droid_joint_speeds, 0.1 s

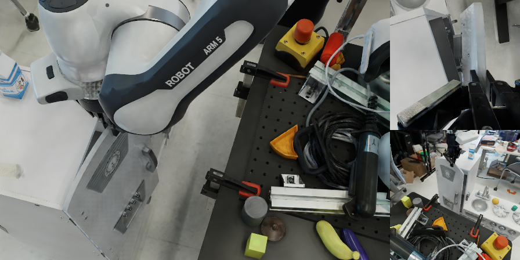R joints 15 17 1 -125 1 142 -66, 537 159 38, 0 0 -100, -99 15 0, 12. Camera 278 452 780, 15 -41 -90, -94 -34 0

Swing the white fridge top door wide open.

[0.13, -0.20, 0.02, -0.32, 0.00, 0.17, 0.82, 1.00]
